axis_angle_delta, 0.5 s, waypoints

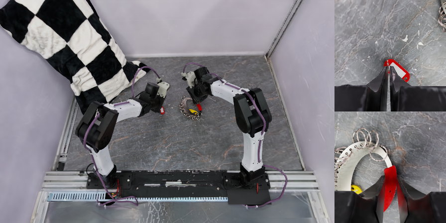R 417 -105 18, 36 32 -87, 65 -76 -1, 18. L 377 84 30, 57 -37 -73, -54 -84 0, 2. Camera -167 14 956, 48 3 -88, 1 -100 -3

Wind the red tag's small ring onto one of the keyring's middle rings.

right position: -3.5 -2.5 0.0; rotation: -0.01 0.01 -1.00 27.0; gripper: 0.0
left position: -0.1 0.1 -0.1; rotation: -0.19 0.84 -0.50 0.3; gripper: 0.0
